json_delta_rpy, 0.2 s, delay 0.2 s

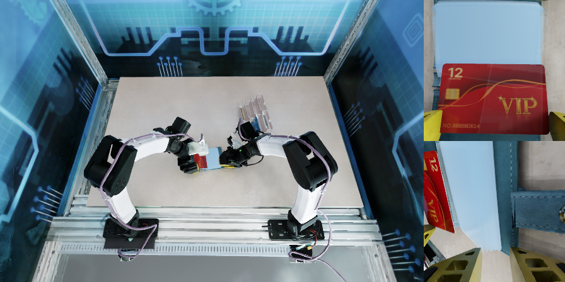R 259 -40 23, -8 67 -74, 6 -73 -68, 23. L 279 80 30, 5 -45 -89, -99 -15 2, 84. Camera -159 -6 953, 50 1 -87, 1 -100 -1

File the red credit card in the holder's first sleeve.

{"right": {"position": {"x": 0.5, "y": 0.6, "z": -0.8}, "grip": 0.23}, "left": {"position": {"x": 0.5, "y": -1.4, "z": -2.1}, "rotation": {"roll": -0.1, "pitch": -0.2, "yaw": 0.1}, "grip": 0.79}}
